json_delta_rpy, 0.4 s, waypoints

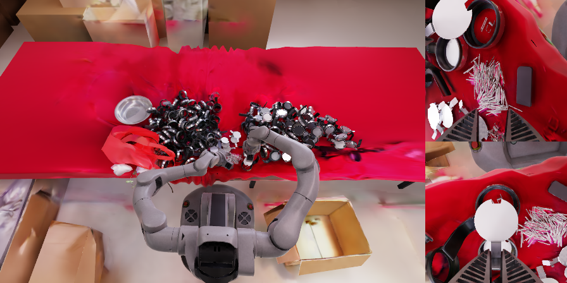R 608 -186 87, 24 -5 -97, 15 99 -1, 12. L 596 -46 48, 48 -31 -82, -66 48 -57, 35. Camera -147 3 1425, 53 3 -85, 5 -100 0

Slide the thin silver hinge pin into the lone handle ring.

{"right": {"position": {"x": -0.1, "y": 0.3, "z": 0.0}, "grip": 0.05}, "left": {"position": {"x": 14.3, "y": -5.3, "z": 4.3}, "rotation": {"roll": 0.1, "pitch": -0.1, "yaw": 0.2}, "grip": 0.50}}
